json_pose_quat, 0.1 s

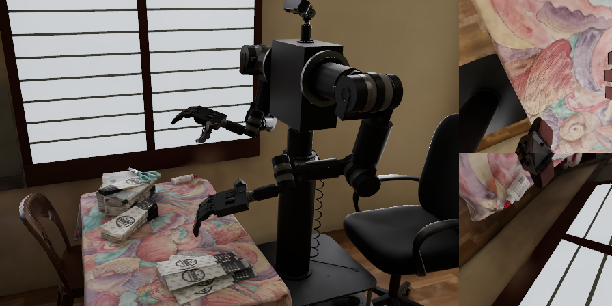R 353 -473 239, 93 1 -38, 1 -100 0, 117, tips -37 84 167, 68 210 227, 65 238 202, 65 257 170. L 379 119 72, -3 -96 -29, -69 -19 70, 117, tips -34 -91 164, 54 -218 212, 49 -244 186, 50 -261 152. Camera 947 1677 957, -32 -88 -34, -94 34 0
{"right": {"position": [0.353, -0.473, 0.239], "rotation": [0.003, -0.830, -0.001, -0.558], "gripper": 0.117, "thumb": [-0.037, 0.084, 0.167], "index": [0.068, 0.210, 0.227], "middle": [0.065, 0.238, 0.202], "ring": [0.065, 0.257, 0.170]}, "left": {"position": [0.379, 0.119, 0.072], "rotation": [0.558, 0.741, -0.306, 0.213], "gripper": 0.117, "thumb": [-0.034, -0.091, 0.164], "index": [0.054, -0.218, 0.212], "middle": [0.049, -0.244, 0.186], "ring": [0.050, -0.261, 0.152]}}

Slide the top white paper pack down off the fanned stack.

{"right": {"thumb": [-0.037, 0.085, 0.167]}, "left": {"position": [0.379, 0.120, 0.081], "ring": [0.050, -0.261, 0.153]}}
